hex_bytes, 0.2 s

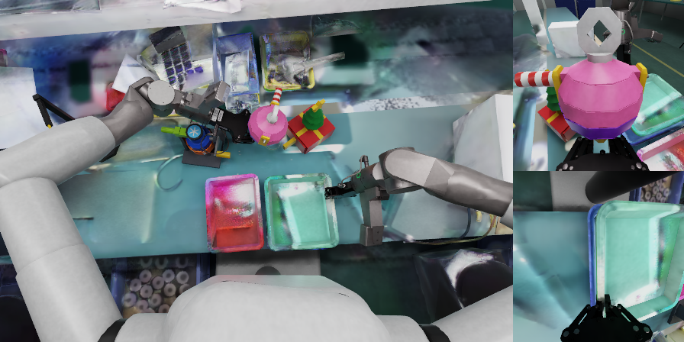R 177 779 140, -34 94 -2, -94 -34 -5, 4. L -12 678 287, 90 36 -25, -26 0 -96, 20. Camera 855, -3 96 27, 100 4 0

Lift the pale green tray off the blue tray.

8088A660780480D807FFF800800800800800800FFF
